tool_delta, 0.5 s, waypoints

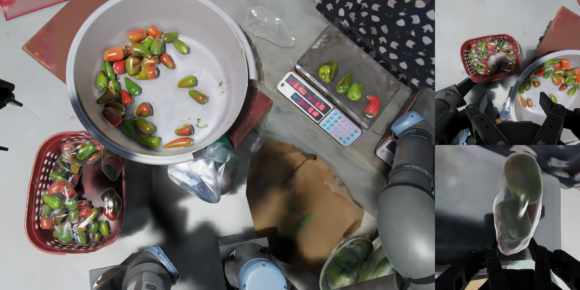R 873 942 161, 46 89 5, 78 -38 -50, 51. L -365 640 148, 1 100 3, 20 -3 98, 88. Camera 1290, 9 98 18, 100 -9 0

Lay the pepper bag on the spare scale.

R498497505500500500519 L500500500500500500499
